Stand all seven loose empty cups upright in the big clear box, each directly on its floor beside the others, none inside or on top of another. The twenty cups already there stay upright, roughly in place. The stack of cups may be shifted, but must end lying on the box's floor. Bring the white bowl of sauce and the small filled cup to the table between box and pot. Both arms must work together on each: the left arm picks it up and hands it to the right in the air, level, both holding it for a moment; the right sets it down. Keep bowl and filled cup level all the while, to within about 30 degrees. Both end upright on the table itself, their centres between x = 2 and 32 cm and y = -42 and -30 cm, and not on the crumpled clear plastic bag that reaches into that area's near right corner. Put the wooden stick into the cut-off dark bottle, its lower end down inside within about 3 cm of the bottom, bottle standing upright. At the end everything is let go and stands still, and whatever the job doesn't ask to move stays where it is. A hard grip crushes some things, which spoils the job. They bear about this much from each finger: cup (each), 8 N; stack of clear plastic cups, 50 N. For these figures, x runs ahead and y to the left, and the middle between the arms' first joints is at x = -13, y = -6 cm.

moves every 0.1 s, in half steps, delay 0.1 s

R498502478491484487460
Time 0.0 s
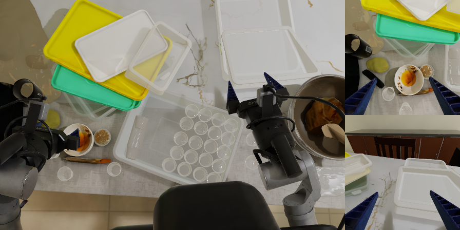C576 R549722331476525594597498525104e589713204 L418727295509582556598501482103e405706208

R497502458482466472460
R506500448479454462468
R506502446475450460488
R516510451476448456500
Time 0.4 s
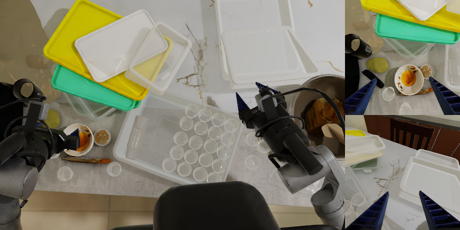C576 R549725318456551574579483559059e612694214 L418727295509582556598501482103e405706208

R522514458476448456500
R533524469473450458500
R536528475475450458500
R546538482475450458500
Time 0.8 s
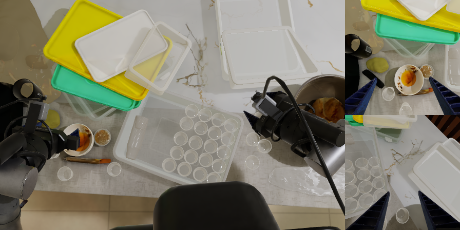C576 R554729311452574547548477585059e625674228 L418727295509582556598501482103e405706208

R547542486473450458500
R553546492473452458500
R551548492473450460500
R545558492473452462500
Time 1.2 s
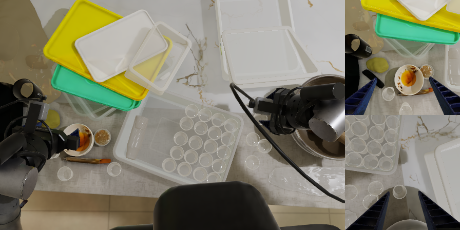C576 R564739308467593515506487599059e622668244 L418727295509582556598501482103e405706208

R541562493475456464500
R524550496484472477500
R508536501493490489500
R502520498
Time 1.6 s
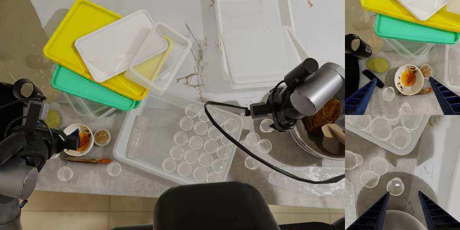C576 R570750307483598498484499599059e616672254 L418727295509582556598501482103e405706208

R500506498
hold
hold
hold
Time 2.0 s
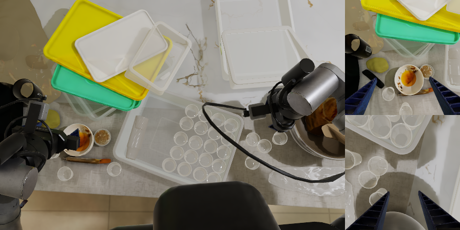C576 R570750307483598497484500599059e615673255 L418727295509582556598501482103e405706208

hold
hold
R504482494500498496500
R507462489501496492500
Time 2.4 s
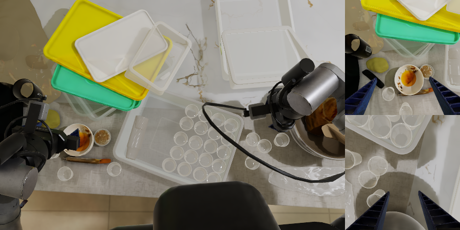C576 R571748306485599497483500599059e616671254 L418727295509582556598501482103e405706208

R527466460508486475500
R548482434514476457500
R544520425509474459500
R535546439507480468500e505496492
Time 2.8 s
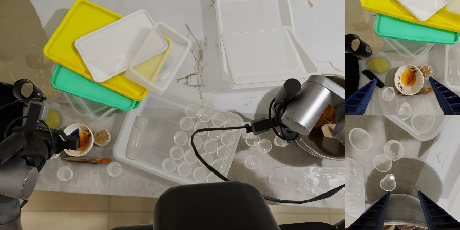C576 R579747296511599505470498595059e618668252 L418727295509582556598501482103e405706208

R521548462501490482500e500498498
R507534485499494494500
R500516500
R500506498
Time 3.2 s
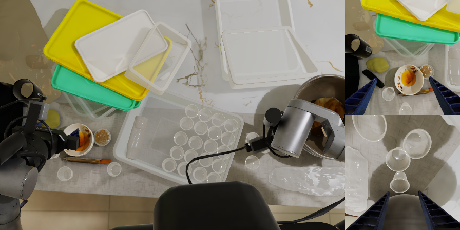C576 R581753292517598506466500594059e619668252 L418727295509582556598501482103e405706208

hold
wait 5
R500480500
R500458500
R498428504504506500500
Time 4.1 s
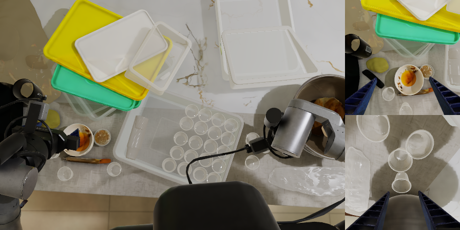C576 R582750292516599505466501594059e619666252 L418727295509582556598501482103e405706208

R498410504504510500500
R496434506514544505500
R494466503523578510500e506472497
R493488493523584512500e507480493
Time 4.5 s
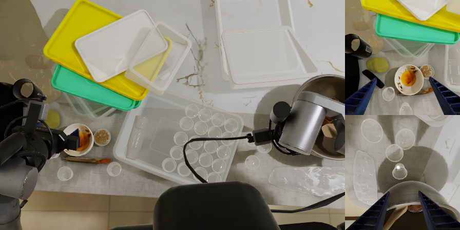C576 R581737291515598510507489599059e620660251 L418727295509582556598501482103e405706208

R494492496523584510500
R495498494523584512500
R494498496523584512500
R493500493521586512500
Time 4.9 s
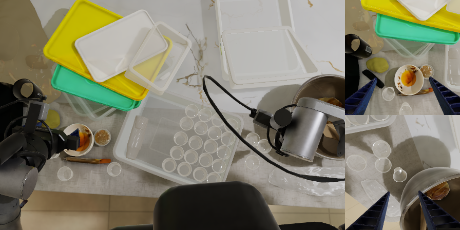C576 R580737290515597517567477571059e621660250 L418727295509582556598501482103e405706208

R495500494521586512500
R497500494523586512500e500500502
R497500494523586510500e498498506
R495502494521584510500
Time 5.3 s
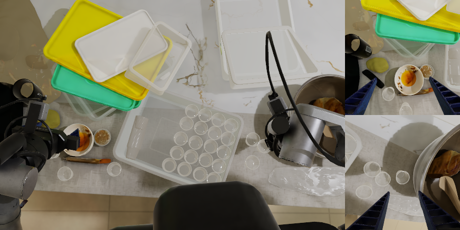C576 R579737289519596522595477519058e621662250 L418727295509582556598501482103e405706208

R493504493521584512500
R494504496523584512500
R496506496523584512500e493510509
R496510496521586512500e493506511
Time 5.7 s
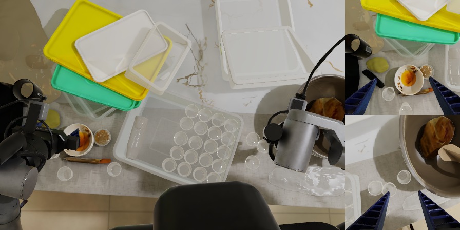C576 R578738288526594523588488454058e620666251 L418727295509582556598501482103e405706208

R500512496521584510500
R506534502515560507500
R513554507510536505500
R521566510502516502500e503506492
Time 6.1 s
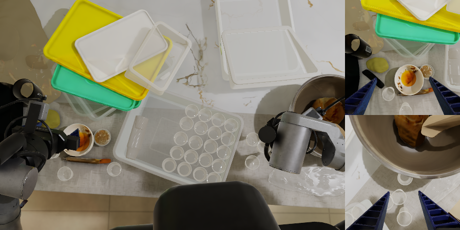C576 R579746289530593522558500418058e619669251 L418727295509582556598501482103e405706208

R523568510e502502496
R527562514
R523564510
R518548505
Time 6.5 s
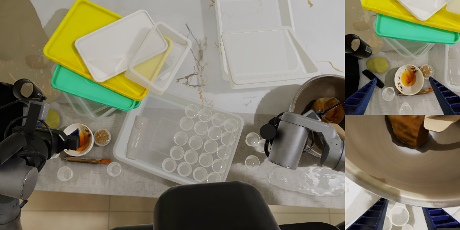C576 R583758292530593522558500418058e619671249 L418727295509582556598501482103e405706208

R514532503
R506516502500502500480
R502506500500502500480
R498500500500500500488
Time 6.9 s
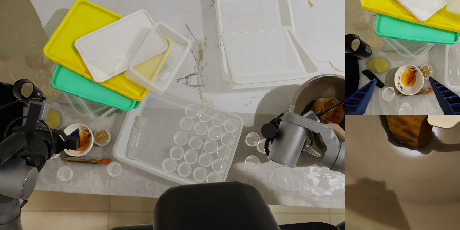C576 R585762292531593521557500418040e619674248 L418727295509582556598501482103e405706208

hold
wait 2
R491496483
R483492466
R473482462500496500500
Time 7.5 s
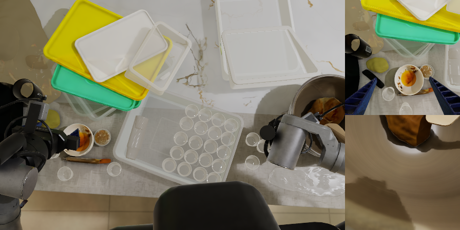C576 R583760288531593521557500418040e618674249 L418727295509582556598501482103e405706208

R469470467500490500500
R448442480500478500500
R433420488500468500500
R406424496502460502500
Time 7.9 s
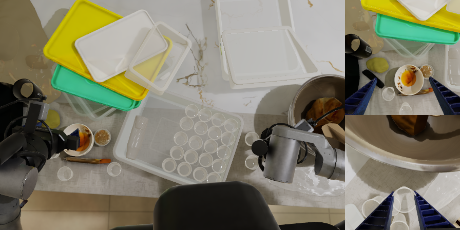C576 R574751284528593524568499426040e615674253 L418727295509582556598501482103e405706208

R390436497502458502500e441506579
R376464494502458502500e416518589
R374484496502460500500
R372498491500460500500
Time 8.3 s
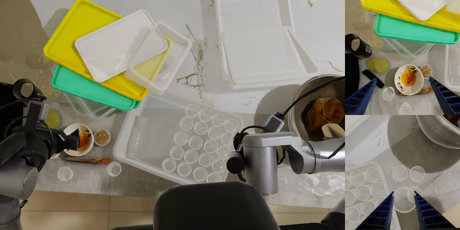C576 R549742282519593532586500449040e601676268 L418727295509582556598501482103e405706208

R376502494502460498500e383492575
R376504494502462498500e381492560
R374502494500462500500
R374502494500462500500
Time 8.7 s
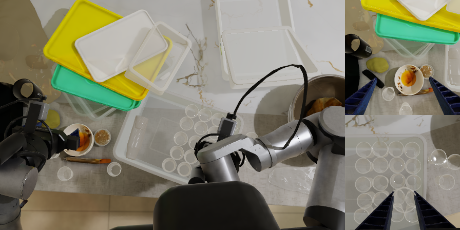C576 R523743280509593536597500476040e577677280 L418727295509582556598501482103e405706208

R374504494500462500500
R374504494500464500500e390470517
R376502496502464500500e393460511
R394508499504468498500
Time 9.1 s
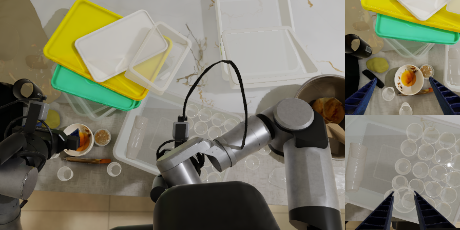C576 R493744278497593537600500507040e554675283 L418727295509582556598501482103e405706208

R410518499502474498500
R446524500500486500500
R476524502500496500500e478478502
R496516502e490474505
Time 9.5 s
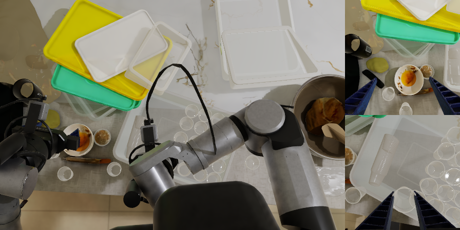C576 R483749277494593537599500516040e544672283 L418727295509582556598501482103e405706208

R500502506
hold
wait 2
R502518504
R501536506
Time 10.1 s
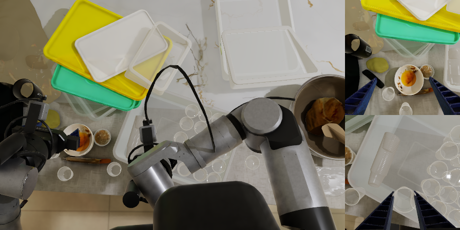C576 R483751278494593537599500516040e543672283 L418727295509582556598501482103e405706208

R504550502
R500556498
R502544498
R502530498
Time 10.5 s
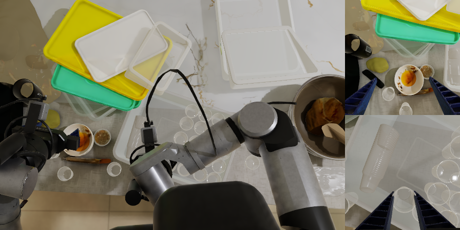C576 R484759278494593537599500516040e543675282 L418727295509582556598501482103e405706208

R500514500500500500510
R500504498500498500510
R500500500500498500507
hold
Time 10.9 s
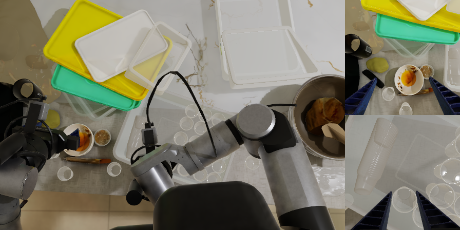C576 R483761278494593537599500517049e544676281 L418727295509582556598501482103e405706208

hold
hold
R500478500
R500454500
R508420503500496502508
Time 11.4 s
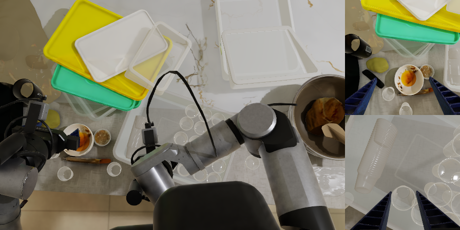C576 R484757278494593537599499517050e546673282 L418727295509582556598501482103e405706208

R522402506498494500508
R565432513496480498505
R605472519494468498500
R629498515490464495500
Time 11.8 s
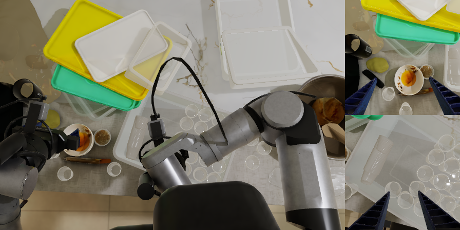C576 R497744282491594533595498530057e560664285 L418727295509582556598501482103e405706208

R628502511490464495500
R629502513490466495500
R629502513490466495500
R629504515490466495500
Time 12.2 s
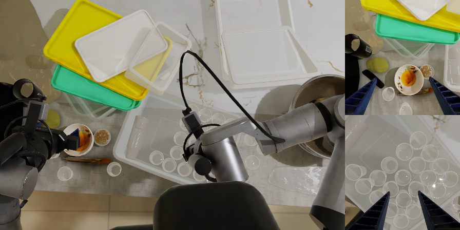C576 R527744285486596523581498559057e594655277 L418727295509582556598501482103e405706208

R629504515490466495500e621464416
R629504517493468493500e602466410
R627504521492470495500
R605522519492476495500
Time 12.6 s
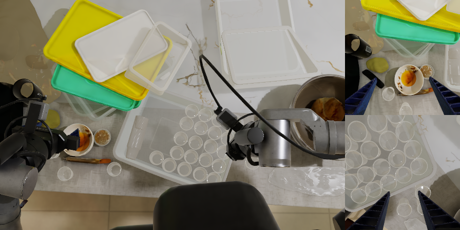C576 R552746289485598513563499578057e612649263 L418727295509582556598501482103e405706208

R587542517494482496500
R546544506496490498500
R520536506
R500518500
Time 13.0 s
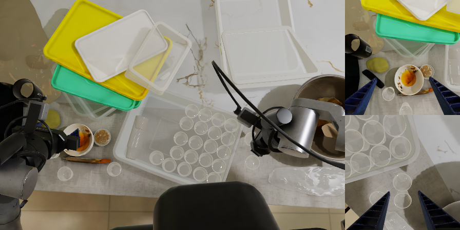C576 R561753291486598510558500581057e617648258 L418727295509582556598501482103e405706208

R500506498
hold
hold
R492512499
R486524501
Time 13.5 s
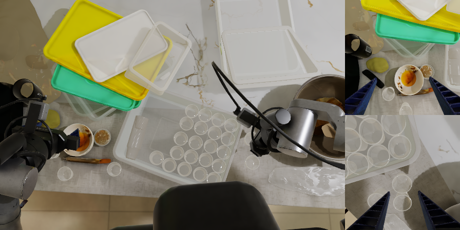C576 R560755291486598511558499581057e616650260 L418727295509582556598501482103e405706208

R488536503
R494542503
R498532502
R498520500
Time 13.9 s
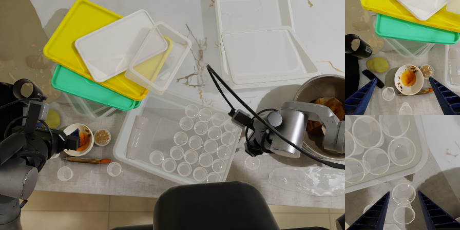C576 R559761291486599510558500581057e614653262 L418727295509582556598501482103e405706208

R498508502500500500481
R500504500500500500481
R500502500500500500488
hold
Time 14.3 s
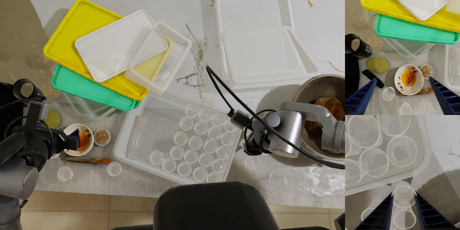C576 R558762291486598510558500581041e614654262 L418727295509582556598501482103e405706208

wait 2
R496480506500500500507
R493460511
R489422515
R487398511502498500500
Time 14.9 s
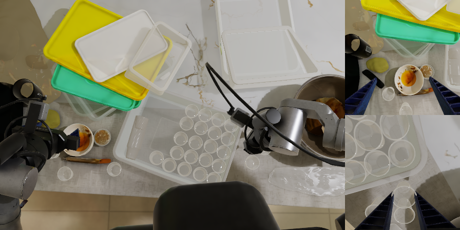C576 R557752292487599509558500581041e612651264 L418727295509582556598501482103e405706208

R442416523502486502500
R403446536502478502500
R380476540502474500500
R378492542502474500500e412542573
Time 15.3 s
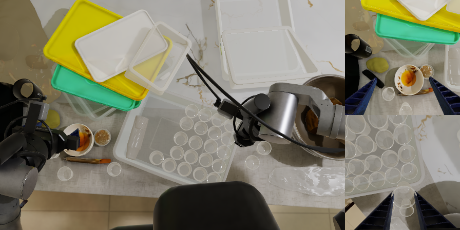C576 R538743298485599507545500589041e602651272 L418727295509582556598501482103e405706208

R376500540502474502500e406546564
R378502540502476502500
R380500542502474500500
R378500542500474500500
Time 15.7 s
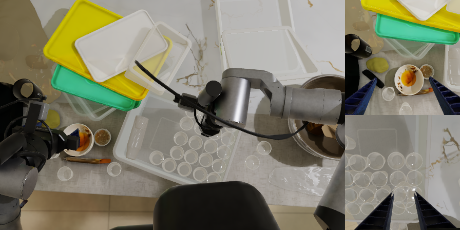C576 R516744304483599505529500596041e584657282 L418727295509582556598501482103e405706208

R397506538500480500500
R413512533502484500500
R450520520502492500500e448528504
R477522510e476528498
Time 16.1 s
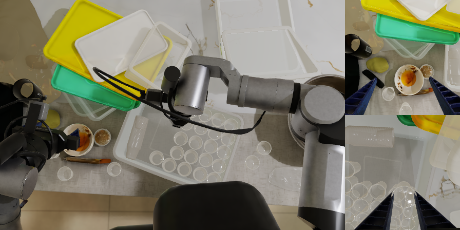C576 R498748310483598503516499599041e567661287 L418727295509582556598501482103e405706208

R496514504
hold
hold
hold
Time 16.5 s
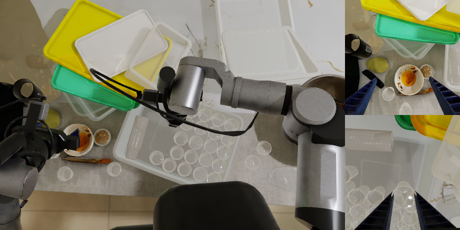C576 R498749311483598503517500599041e565665286 L418727295509582556598501482103e405706208

R500516502
R500536502
R500552498
R502556498
R502544498
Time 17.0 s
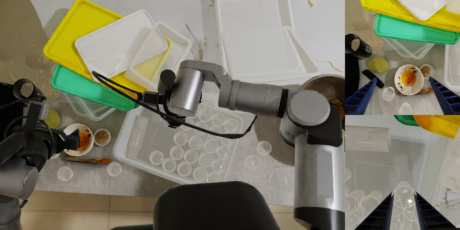C576 R498759311483598503517500599041e564668286 L418727295509582556598501482103e405706208

R502530498
R500512500500498500514
R502504498498498500509
hold
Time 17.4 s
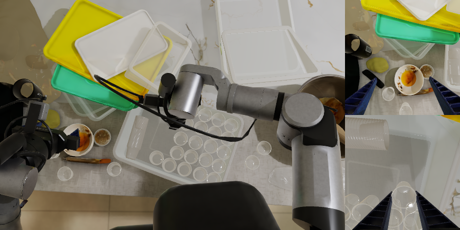C576 R498761311483598503516500599051e563670285 L418727295509582556598501482103e405706208

hold
hold
hold
R498478498
R498458500
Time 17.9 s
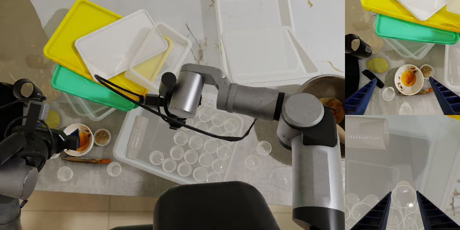C576 R498760310483599502516501599050e564669285 L418727295509582556598501482103e405706208

R504424500502498500508
R512404495502498500508
R550430472502490500505
R587466449502482500500
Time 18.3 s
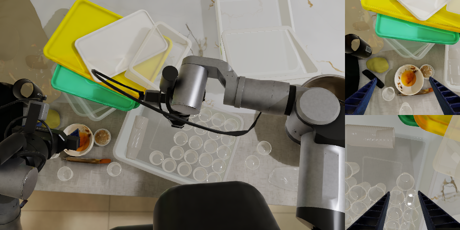C576 R505744307483599502511500599057e575662284 L418727295509582556598501482103e405706208

R606494433500480500500e617498468
R604500432500478500500e614502457
R606504431498480500500
R604502432500480500500
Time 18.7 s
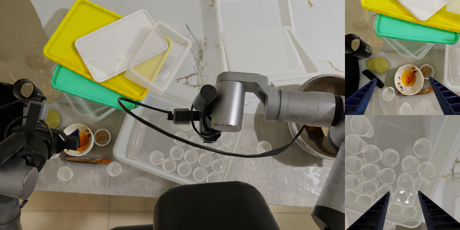C576 R527744294483599500497500600057e596658276 L418727295509582556598501482103e405706208

R604502432500480502500
R606502431498480500500
R608506431498480500500
R604508430500480500500
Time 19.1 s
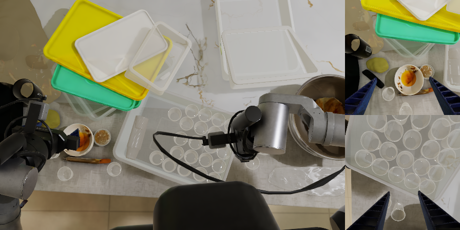C576 R549745281483598497481499598057e613652262 L418727295509582556598501482103e405706208

R585526443500486500500
R562542453498490500500
R533542471498494500500
R511534485
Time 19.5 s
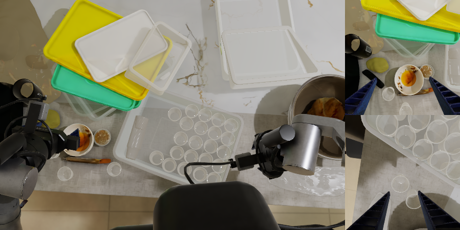C576 R560751273483598496475500597057e620649252 L418727295509582556598501482103e405706208

R500516496
R500506498
Re502510498
hold
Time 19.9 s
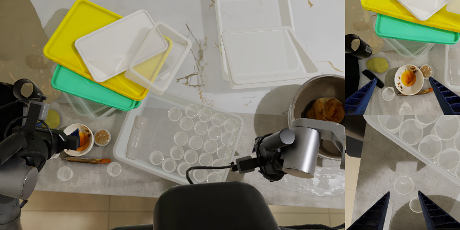C576 R560753273483598496475500597057e621650251 L418727295509582556598501482103e405706208

hold
hold
hold
R498512500
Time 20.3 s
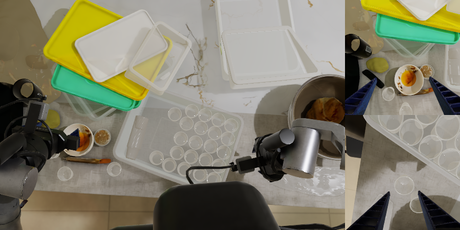C576 R560753273483598496475500597057e621652252 L418727295509582556598501482103e405706208

R494524500
R492536497
R494542496
R497532494
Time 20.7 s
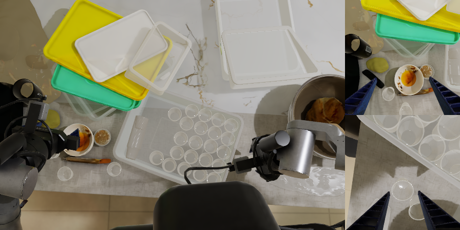C576 R558760273483598496474499597057e620656253 L418727295509582556598501482103e405706208

R499520494
R498508498498502500481
R500504498498502500481
R500500498500500500488
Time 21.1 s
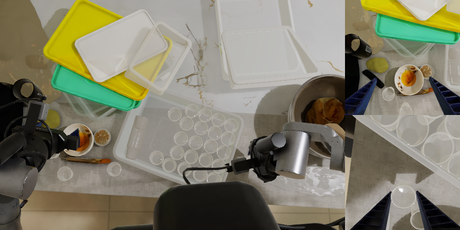C576 R558762273483598496475500597040e619658254 L418727295509582556598501482103e405706208

hold
hold
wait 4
R496478502
R494454501
